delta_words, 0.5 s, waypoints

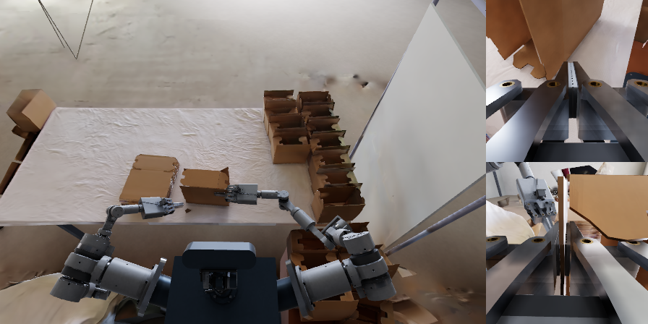R -126 1161 603, -99 10 9, 9 0 100, 2. L -321 1237 574, 74 57 35, 43 0 -90, 0. Camera 1306, 0 83 56, 100 0 0

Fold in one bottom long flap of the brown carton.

R tipaway 0 close 2 L right 7 down 2 away 23 tipaway 0
